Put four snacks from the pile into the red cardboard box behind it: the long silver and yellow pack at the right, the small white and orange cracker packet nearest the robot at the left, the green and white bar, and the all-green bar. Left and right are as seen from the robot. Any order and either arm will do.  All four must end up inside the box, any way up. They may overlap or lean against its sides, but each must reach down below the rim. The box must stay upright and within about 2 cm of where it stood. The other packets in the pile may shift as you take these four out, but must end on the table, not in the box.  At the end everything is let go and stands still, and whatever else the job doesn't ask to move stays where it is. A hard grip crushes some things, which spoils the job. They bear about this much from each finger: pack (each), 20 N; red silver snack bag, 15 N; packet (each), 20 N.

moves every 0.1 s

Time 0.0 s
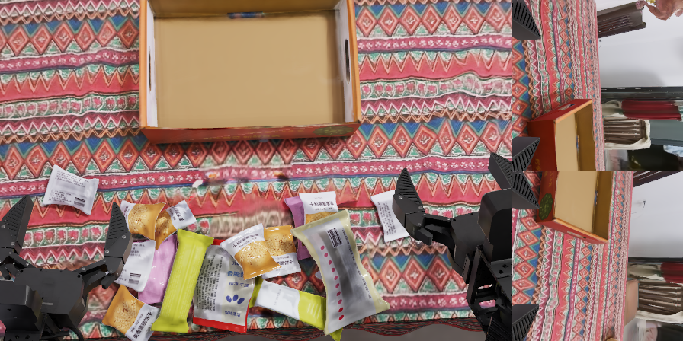C575 R560717317485554583598500518108e601703194 L442724309507526596600502492108e432699160

R491506492494498498500
R483512484488497497500
R478507485488496497500
R478507487488496497500e495513552
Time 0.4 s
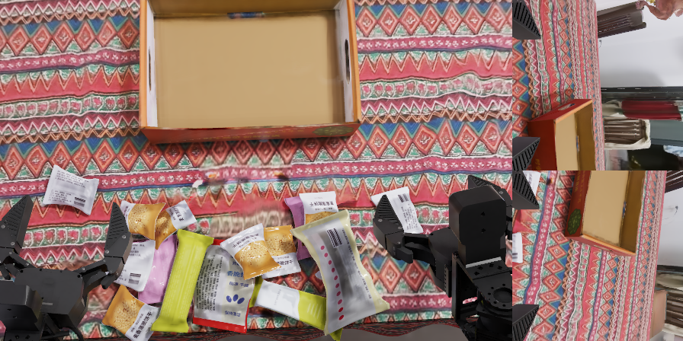C575 R553722309484568571597499523108e594710206 L442724309507526596600502492108e432699160

R477507489487496497500e533491549
R479518481483495495500e549478547
R476520479482494494500
R477519479484494494500
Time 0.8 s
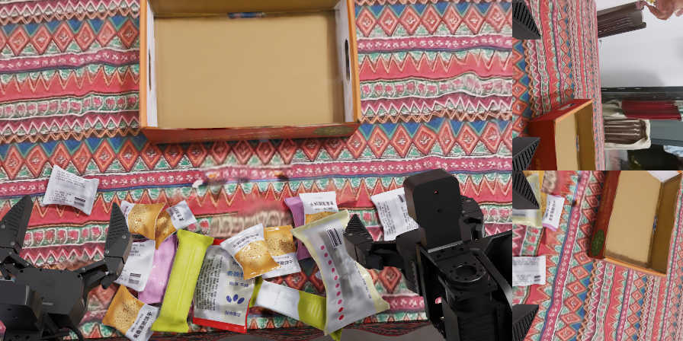C575 R544728301485583554596499528108e608703225 L442724309507526596600502492108e432699160

R477516480485494495500
R480516479485494494500e534450560
R483514482487495494500
R486511486489495495500
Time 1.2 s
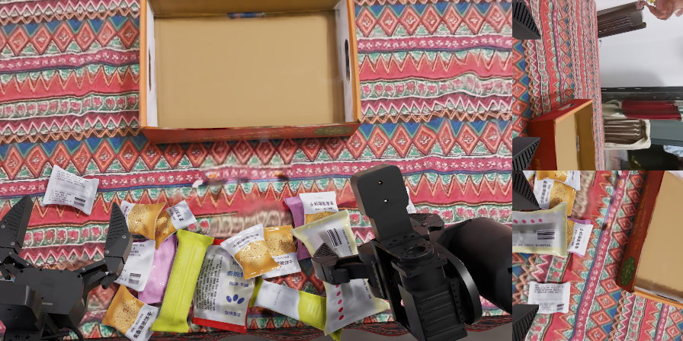C575 R535734292487593534594501535108e618688245 L442724309507526596600502492108e432699160

R487509490492496497500
R494505497496499498500
R495504496e501489513
R494504495e501490511
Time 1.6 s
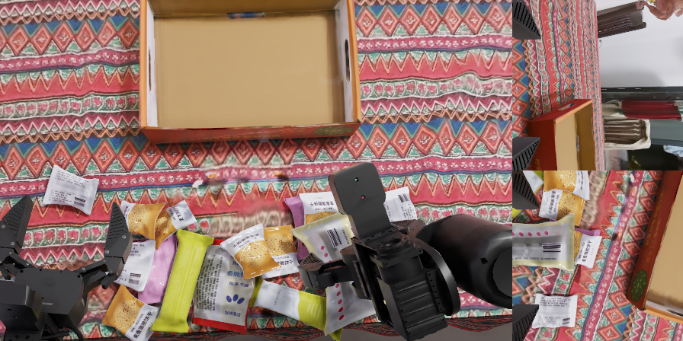C575 R531736290488595528593501536108e617684253 L442724309507526596600502492108e432699160

R494504494
R494503495
R494503495
R494503495e500492509
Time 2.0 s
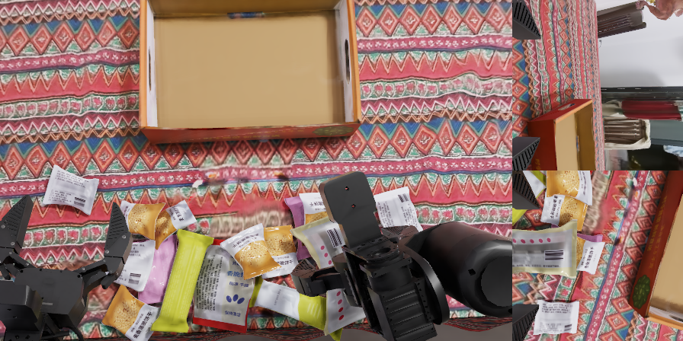C575 R529738288488595528593501536108e616684254 L442724309507526596600502492108e432699160

R494504494e501489511
R498502497
R498501498
hold
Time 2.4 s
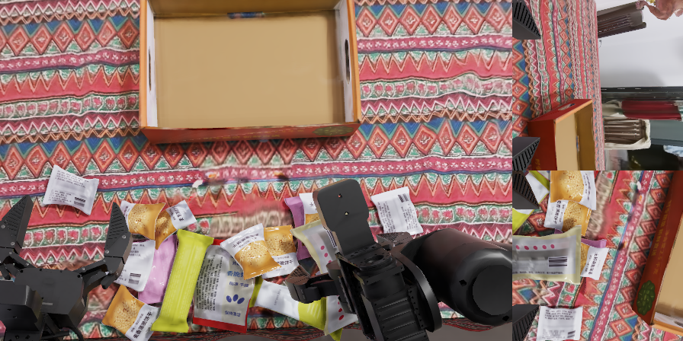C575 R528738286488595528593501537108e616681256 L442724309507526596600502492108e432699160

hold
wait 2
R500510500
R500519500
R501521498
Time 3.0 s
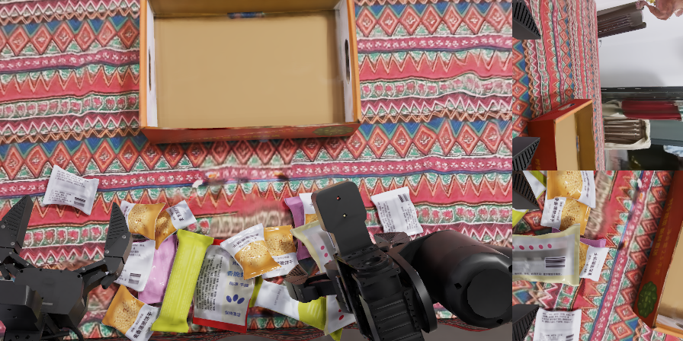C575 R528742287488595529593500537108e616682256 L442724309507526596600502492108e432699160

R500518498
R500514498500501499500e500497503
R500512498e501495505
R501509500
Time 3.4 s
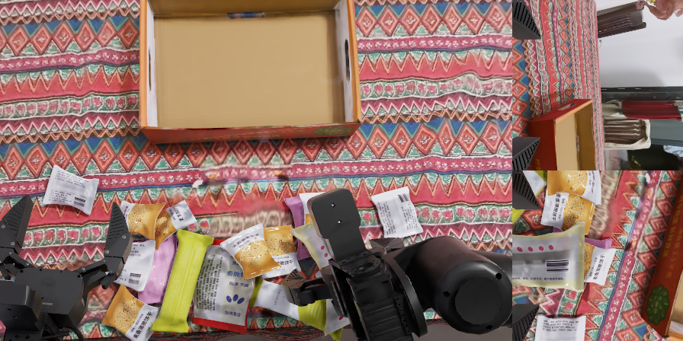C575 R527748286489595529593500536108e616682256 L442724309507526596600502492108e432699160

R502509501
R501509500
R501509499
R501507499
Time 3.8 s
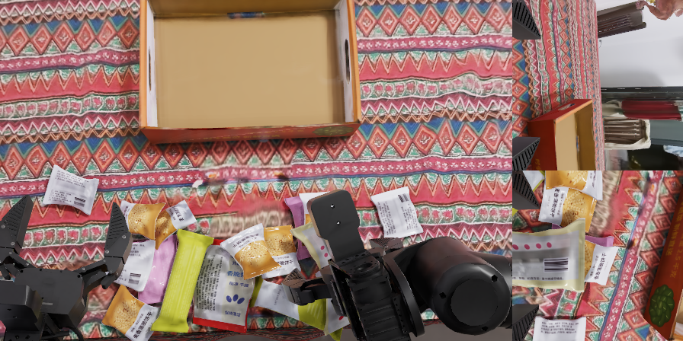C575 R527750287489595530593499536108e616683256 L442724309507526596600502492108e432699160

R500504499499500500495e501495504
R500503499499500500495e501494505
R502501501500500500495
R502501501500500500490
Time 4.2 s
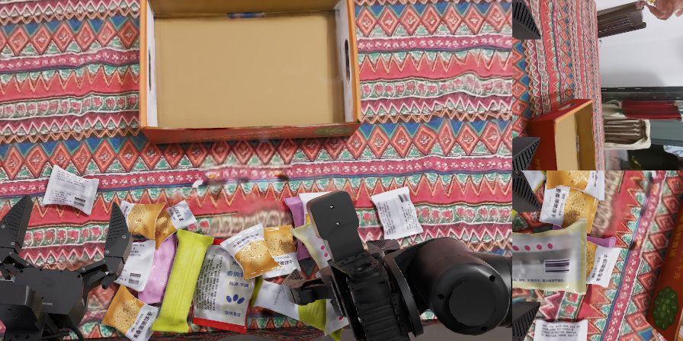C575 R527751286489595529593500536103e616681257 L442724309507526596600502492108e432699160

R501501501500500500490
R500500500500500500490
R501500500500500500490
R501500500500500500490
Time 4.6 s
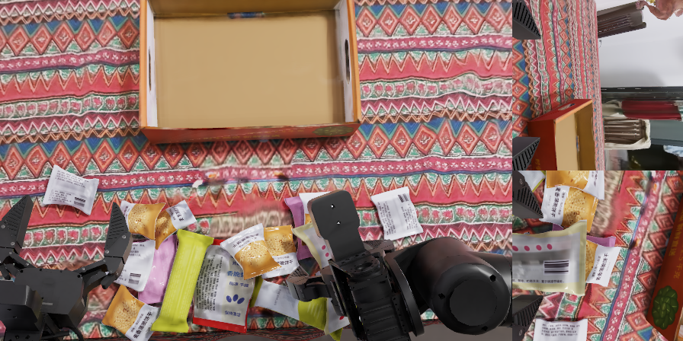C575 R527751286489595529593500536091e616681257 L442724309507526596600502492108e432699160

R500500500500500500490
R500500500500500500490
R500500500500500500490
R500501500500500500490
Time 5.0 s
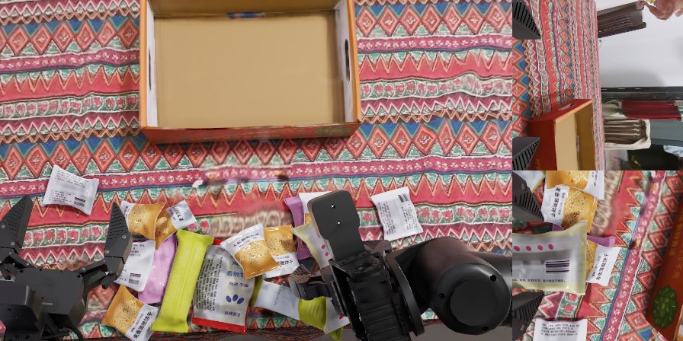C575 R527751287489595529593500536086e616681257 L442724309507526596600502492108e432699160

R500501500500500500490
R500501500500500500490
R500501500500500500495
R500490500500500500495
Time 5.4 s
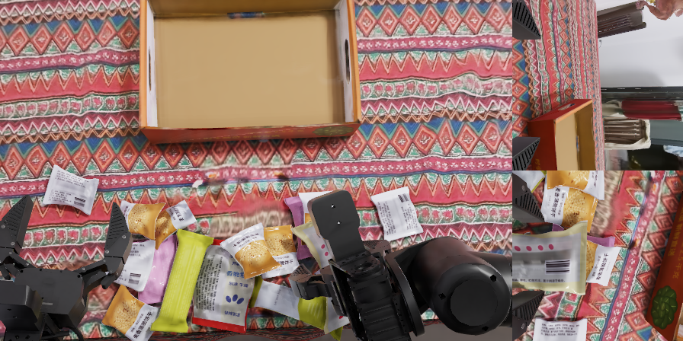C575 R528751286489595529593500536084e616681257 L442724309507526596600502492108e432699160

R500479500500500500495
R498465505501500500505
R498458509
R494457520
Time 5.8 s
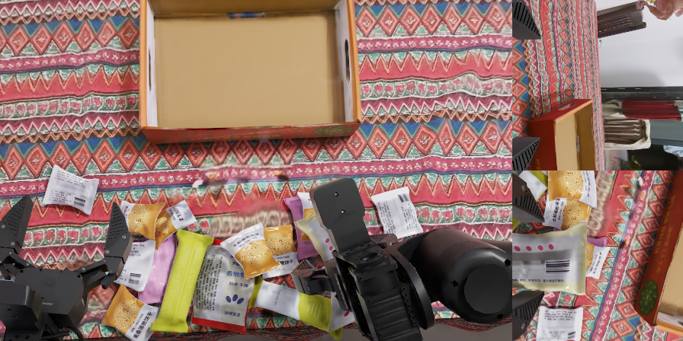C575 R528738288490596528593500536084e616677261 L442724309507526596600502492108e432699160

R493459528e494475525
R495475522e497480518
R499490512
hold
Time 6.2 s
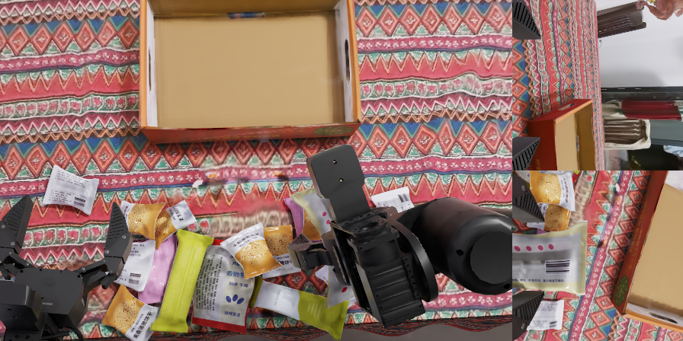C575 R526730294489595529593499536084e615672267 L442724309507526596600502492108e432699160

hold
hold
R497500514499502500500
R494500528498504500500
R492498537499504500500
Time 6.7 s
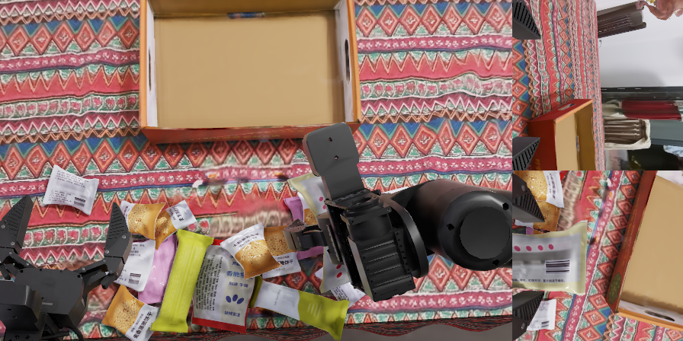C575 R525731300491596527594500533084e612671269 L442724309507526596600502492108e432699160

R492498538499504500500e486485520
R492498538499505500500e486482521
R495498539500505499500
R493498537499504500500
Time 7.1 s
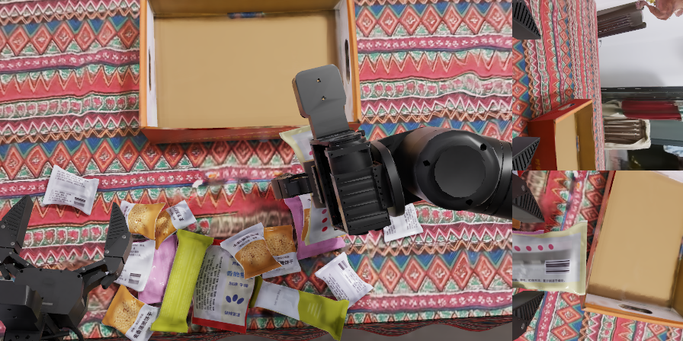C575 R522730315492596526596500527084e606666277 L442724309507526596600502492108e432699160

R493499536498504500500
R493499537499505500500
R492499537499505500500e480483518
R492499536499504499500e479481518
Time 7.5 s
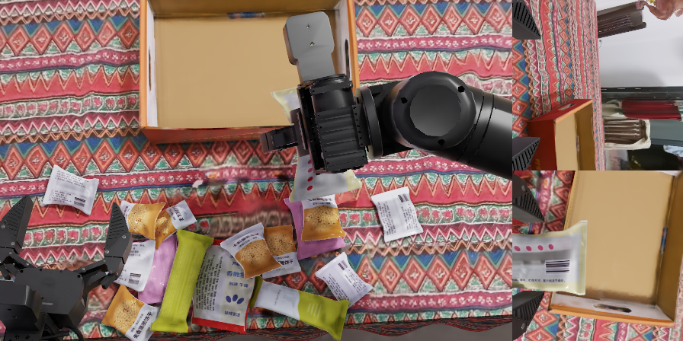C575 R518731329494597524598501521084e598663283 L442724309507526596600502492108e432699160

R495497539500504498500
R493498537499504500500
R493499536498505500500
R493499536498505500500
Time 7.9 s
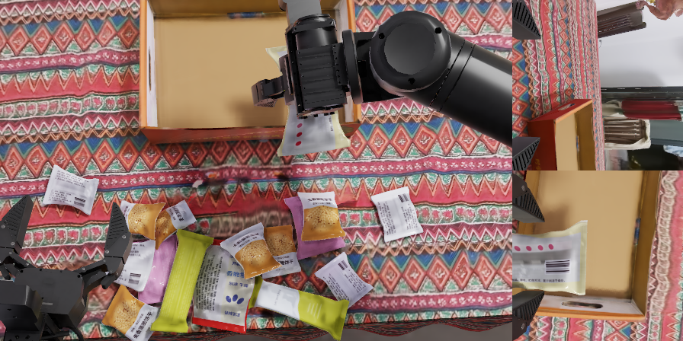C575 R516731344496597522599501515084e588659288 L442724309507526596600502492108e432699160

R492499536499504500500
R493504535499504499500
R494509534499505499500
R495519527499503499500
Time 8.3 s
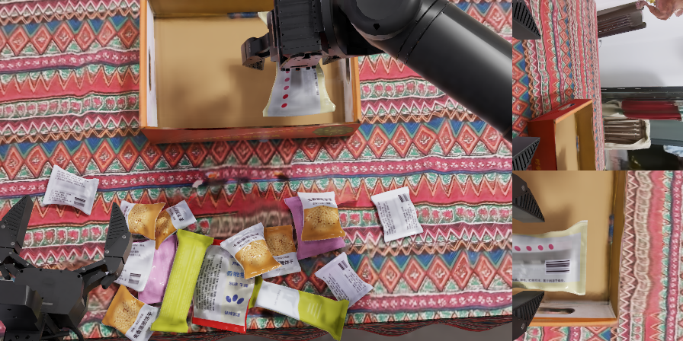C575 R513733357497598521600501510084e574657292 L442724309507526596600502492108e432699160

R497527522
R499530511
R500527504
R500524500
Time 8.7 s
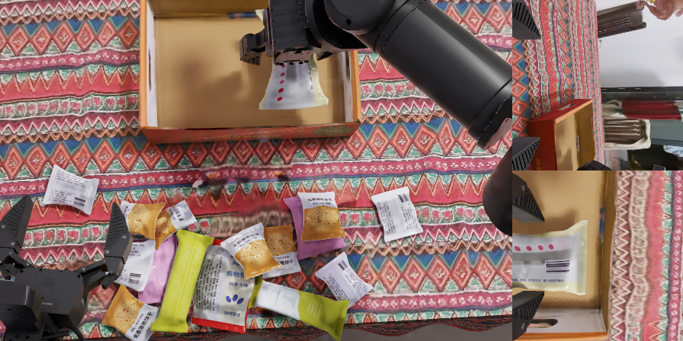C575 R512744362497598521600501509084e566658292 L442724309507526596600502492108e432699160

R500514499
R501512499
R500512500
R500513499
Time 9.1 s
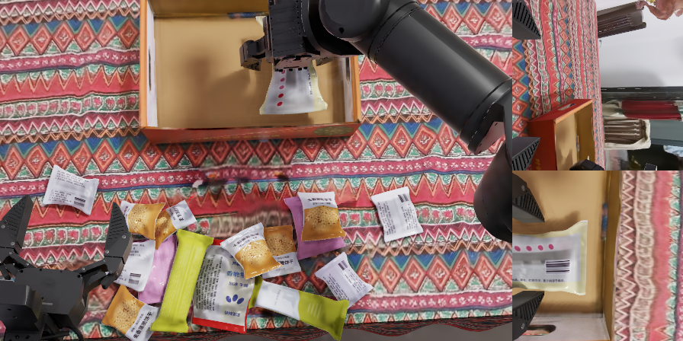C575 R512749362498598521600500509084e564660292 L442724309507526596600502492108e432699160

R500511499
R500509499
R500509499
R499509499
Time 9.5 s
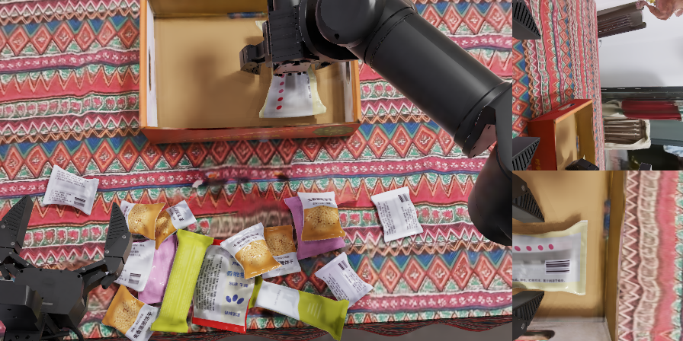C575 R512751362498598521600500509084e563661292 L442724309507526596600502492108e432699160

R500509499
R500505500
R500502500
hold
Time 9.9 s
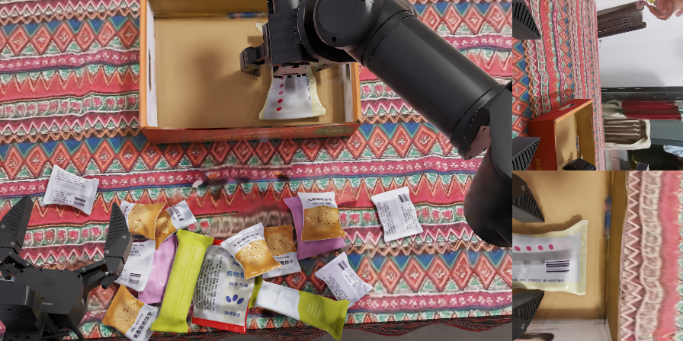C575 R512753362498598520600500509084e562662291 L442724309507526596600502492108e432699160

hold
hold
R500500499500500500514
R500500499500500500513
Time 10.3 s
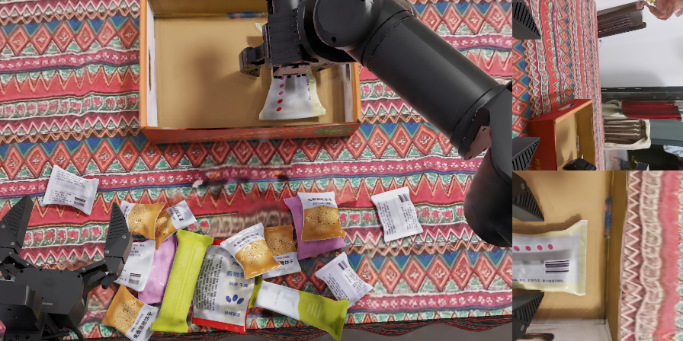C575 R512753362498598521600500509090e562662291 L442724309507526596600502492108e432699160

R500500499500500500510
hold
hold
hold
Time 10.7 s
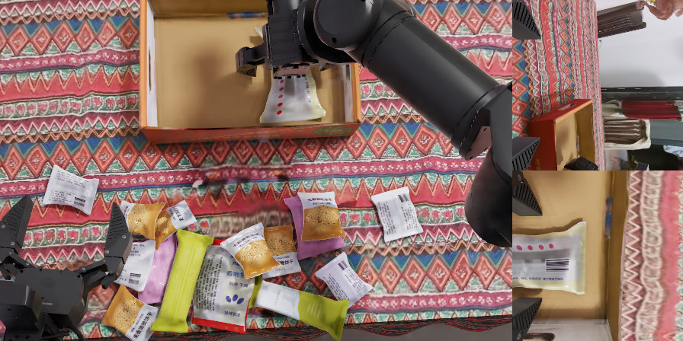C575 R512753362498598521600500509097e562662291 L442724309507526596600502492108e432699160

hold
R500483500
R500465499
R499452493
R499450483
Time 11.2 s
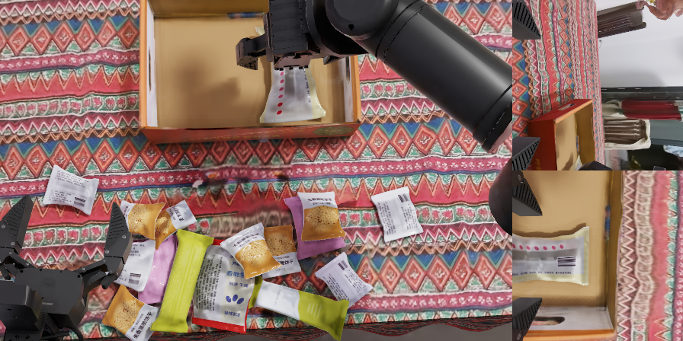C575 R513740359499598520600499508097e569659292 L442724309507526596600502492108e432699160

R498464474501494501495
R498477471501490502495
R500489466500487501490
R502495465500486501490
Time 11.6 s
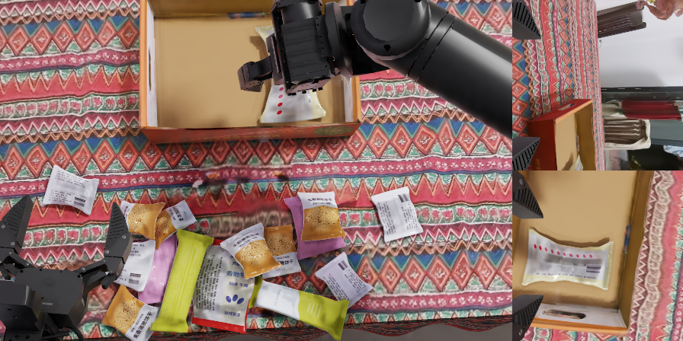C575 R512732347494598520597501522090e582657290 L442724309507526596600502492108e432699160

R501499463501485500490
R501500463501485500490
R500501462500484501490
R501501464500485501490
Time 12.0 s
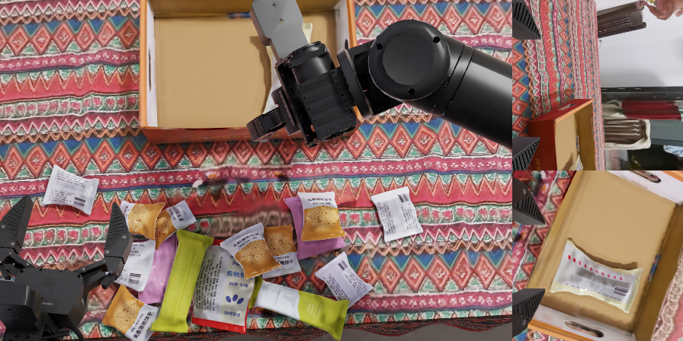C575 R513732334490598520591501540079e590658288 L442724309507526596600502492108e432699160

R502501464501485500491
R501501463501485500494
R501501463500485501500
R501500463500485501500e513508491
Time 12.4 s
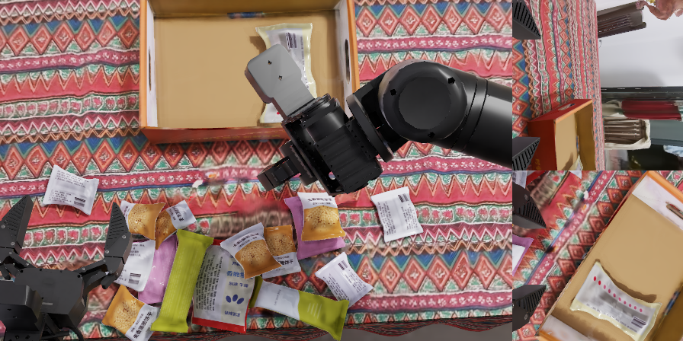C575 R514732317485597517579501561071e598659284 L442724309507526596600502492108e432699160

R501500463501485500500e512509491
R500501462501485501500
R501502463500485501500
R502502464500485500500
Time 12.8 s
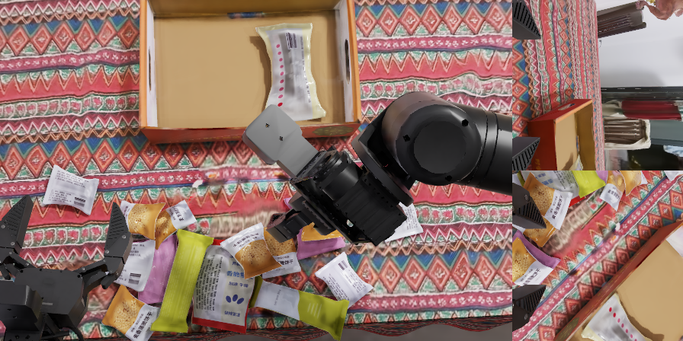C575 R514732302481597515565501576071e602662281 L442724309507526596600502492108e432699160

R501503464501485500500
R501504463501485501500
R501506462500485501500
R501506463500485500500
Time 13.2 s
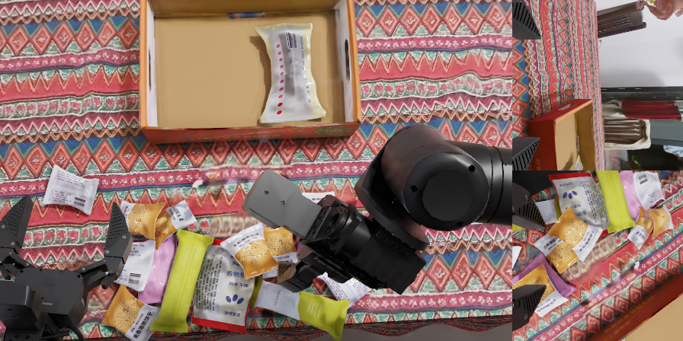C575 R515734290478597512549501587071e605664279 L442724309507526596600502492108e432699160

R501507466500486500500
R501508471500488500500e501513494
R501507476500491500500e501512494
R499504487500495501500
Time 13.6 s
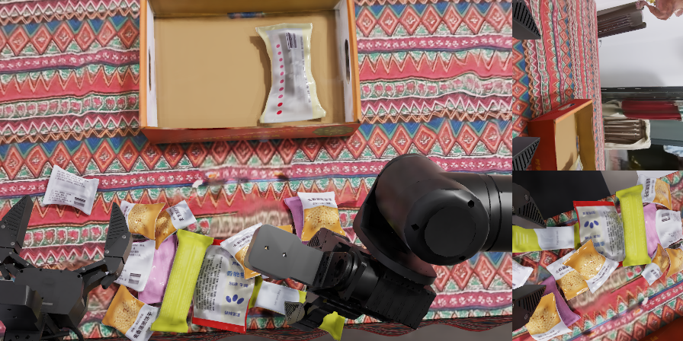C575 R515736278476597508534500594071e605668277 L442724309507526596600502492108e432699160

R500503489
R501504490500499500500
R501504488
R500504490500498500500
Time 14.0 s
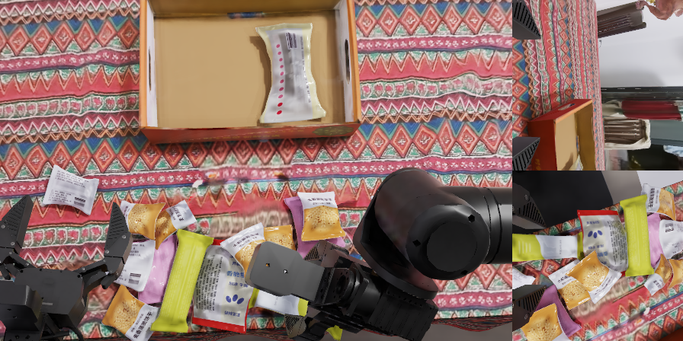C575 R515737274475597508532500595071e606669276 L442724309507526596600502492108e432699160

R500503491
R501503492
R501504492
R501504492
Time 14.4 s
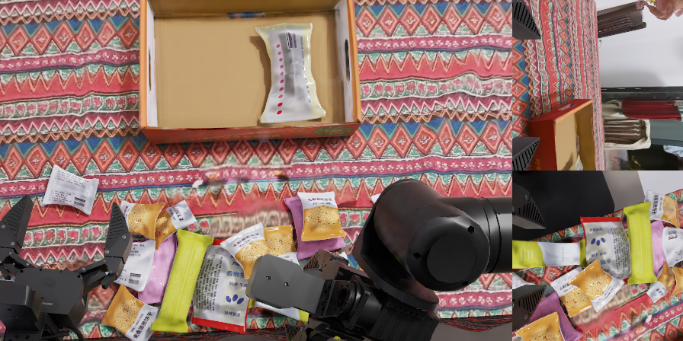C575 R515739271475596508531500595071e606670275 L442724309507526596600502492108e432699160

R501502494500499499500
R501501498
hold
hold
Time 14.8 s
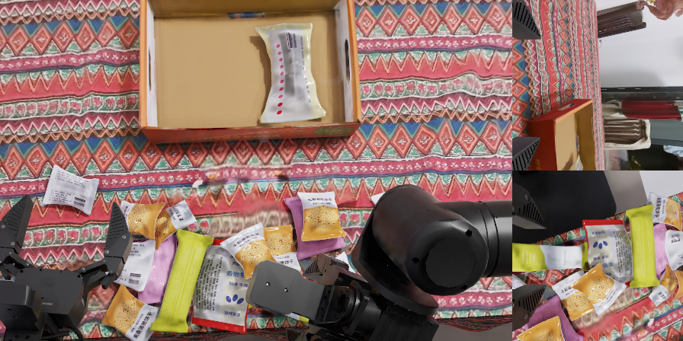C575 R516739270475597508530500595071e606671275 L442724309507526596600502492108e432699160

hold
R500511500500498500500
R500520500
R500520498499498500500
R500516498
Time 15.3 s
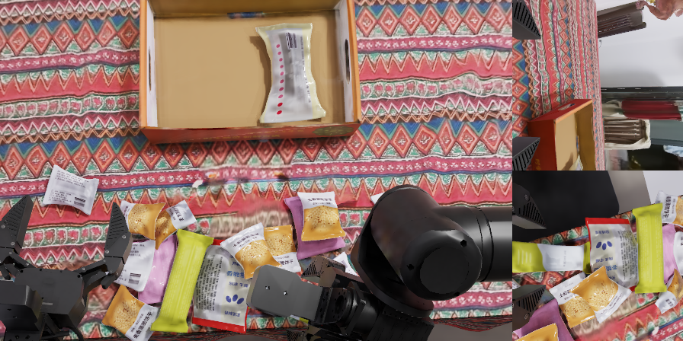C575 R516745270475597507528500596071e606674273 L442724309507526596600502492108e432699160

R500513500
R500511499
R500509499
R500508499
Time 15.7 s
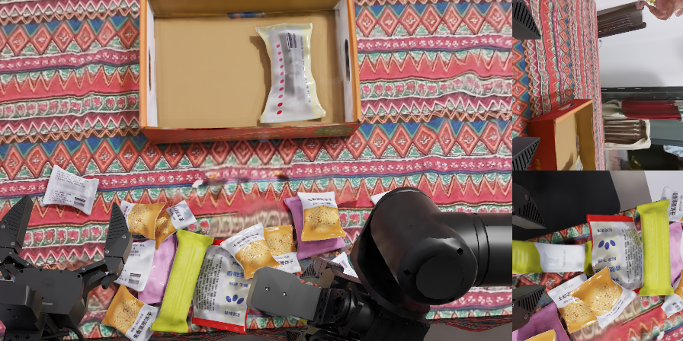C575 R516749270475597507527500596071e606676272 L442724309507526596600502492108e432699160

R500508500
R500508500
R500506499e501497501
R500504499499500500495e501495502
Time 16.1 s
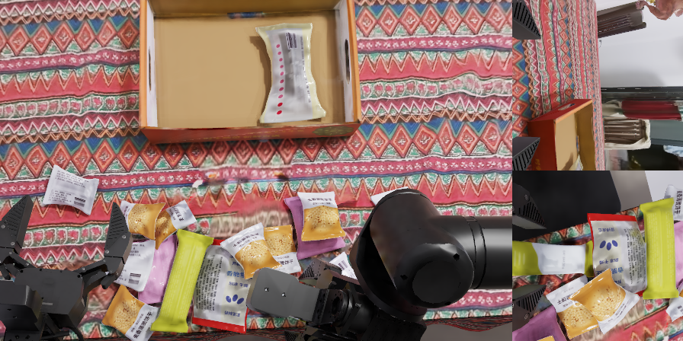C575 R515752270475597507527501596071e606677271 L442724309507526596600502492108e432699160

R501502501500499500495
R501501501500500500490
R501500500500500500490
R501500500500500500490
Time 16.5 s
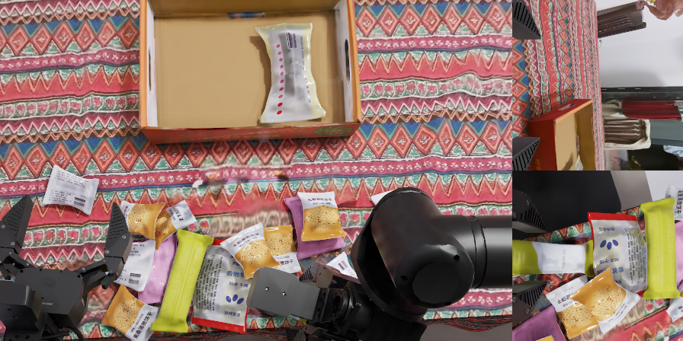C575 R516752270475597506527501596060e606676272 L442724309507526596600502492108e432699160

R501500500500500500490
R500500500500500500490
R500500500500500500490
R500500500500500500490
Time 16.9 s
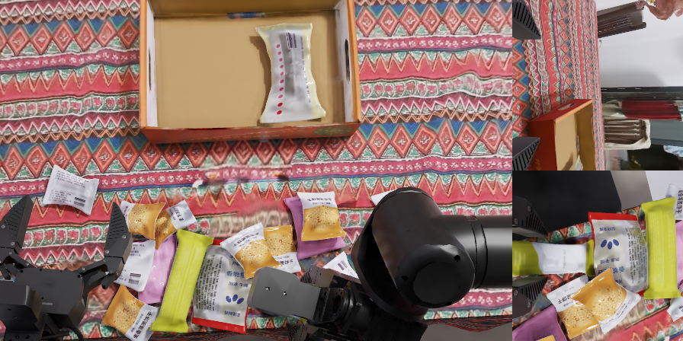C575 R516752270475597506527501596052e606676272 L442724309507526596600502492108e432699160

R500500500500500500490
R500500500500500500490
R500500500500500500490
R500500500500500500490
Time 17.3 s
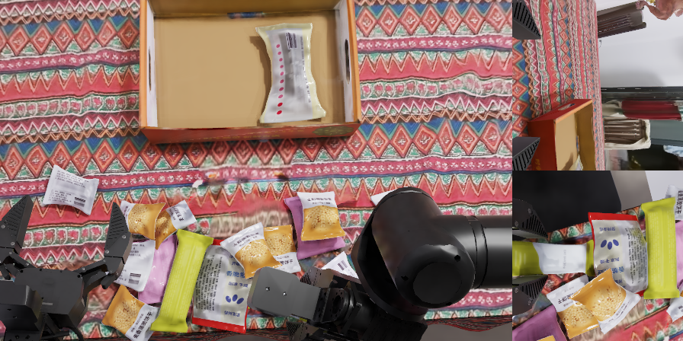C575 R516752270475597506527501596048e607676271 L442724309507526596600502492108e432699160

R500500500500500500495
R509497497500500500495
R517493494500500500495
R513480496500500500505
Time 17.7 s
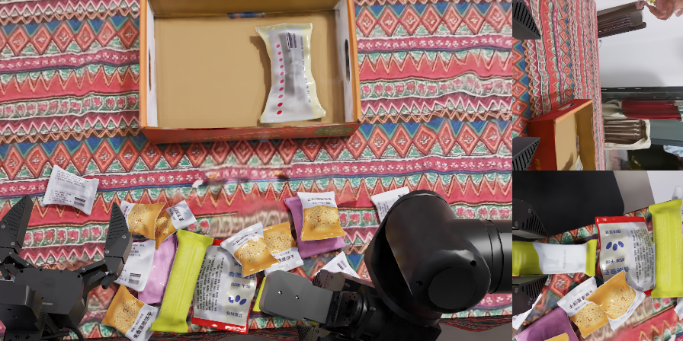C575 R519751269475597506527501596048e609675270 L442724309507526596600502492108e432699160

R504469499
R497461509
R496460513
R493462522
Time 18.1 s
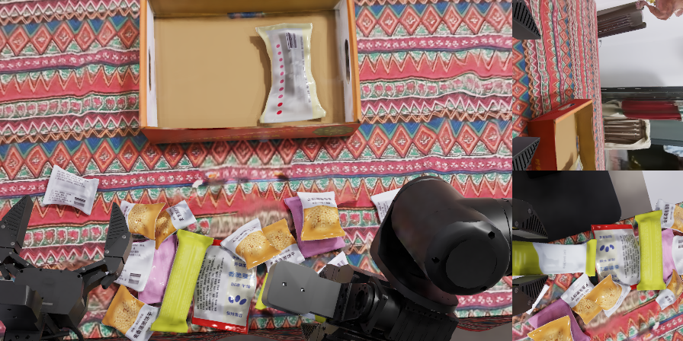C575 R520738269475597505527502596048e610667274 L442724309507526596600502492108e432699160

R492465528
R494479521
R497492509
hold
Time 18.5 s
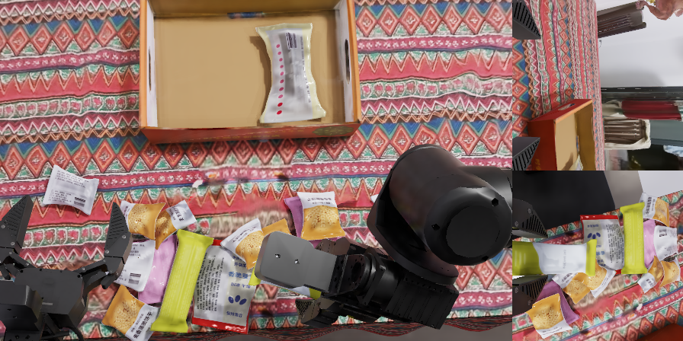C575 R518729276475597506527501596048e607661278 L442724309507526596600502492108e432699160

hold
R496499514501506500500
R492499527501511500500
R490500534501513500500
R490500533501513500500
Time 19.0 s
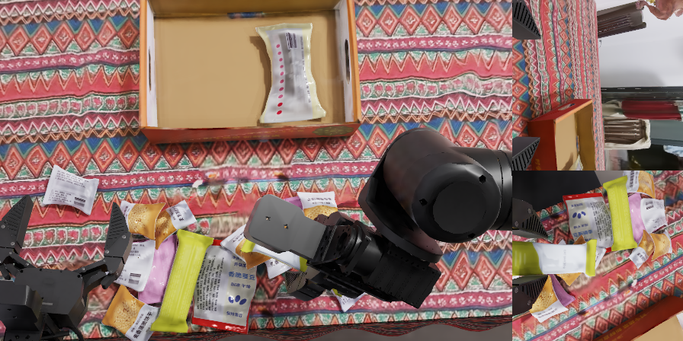C575 R515729286476596511541500591048e605660280 L442724309507526596600502492108e432699160

R490500533500514501500
R490500533500514501500
R490500534501514500500
R489499533501513500500
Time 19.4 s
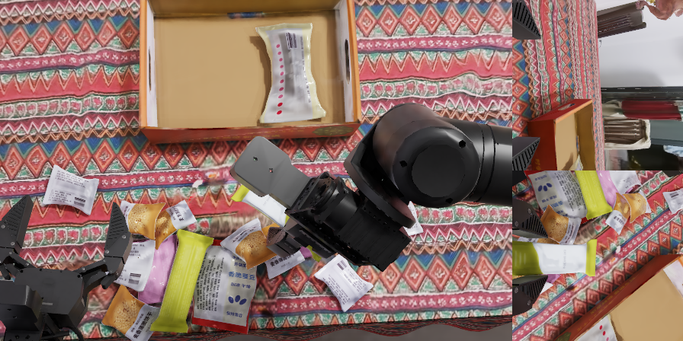C575 R510729299478596517558499582048e601660282 L442724309507526596600502492108e432699160

R490499533501513501500
R490500534501514501500
R490500533500514500500e484506506
R489500532500513500500
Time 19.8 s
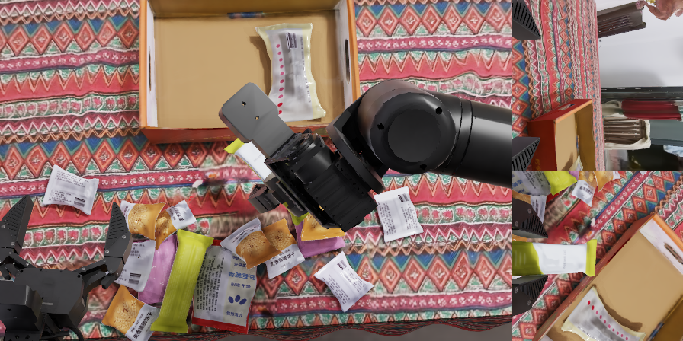C575 R506729313481596522572499569048e595661285 L442724309507526596600502492108e432699160

R488500533500514501500
R490499533501514501500
R490499533501513501500
R489499534501513501500
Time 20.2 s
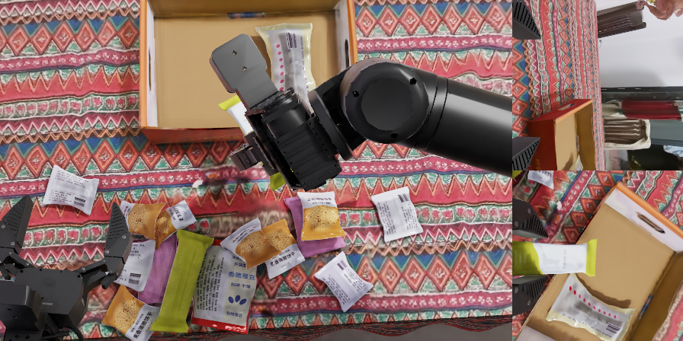C575 R502729326485596525584499554048e588662287 L442724309507526596600502492108e432699160

R489498535501514501500
R490498534501514501500
R490498534501514501500
R490499534501514500500
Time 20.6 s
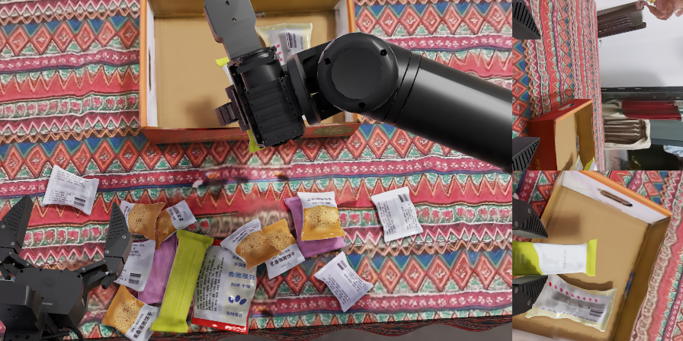C575 R498729339489595529593500536048e579662290 L442724309507526596600502492108e432699160

R489498534501514500500
R489499534501513501500e473490507
R490503533501509500500e472489506
R492506533501505499500
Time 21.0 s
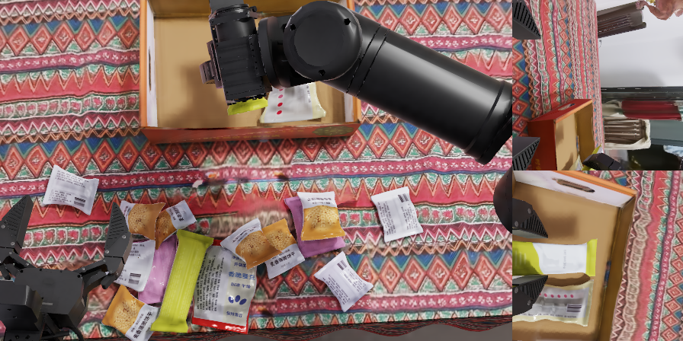C575 R494729351493595531598500522048e569659292 L442724309507526596600502492108e432699160

R492515527
R494522523
R498527513
R500525506
